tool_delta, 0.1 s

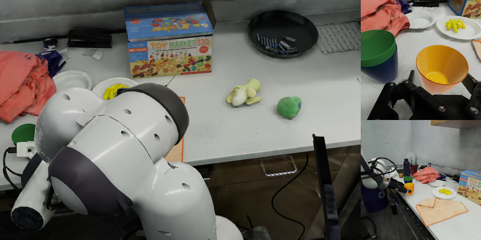R -320 978 704, 0 50 87, 100 -1 0, 88. Camera 1015, 0 76 65, 100 0 0

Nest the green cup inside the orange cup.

R509501491500497504501
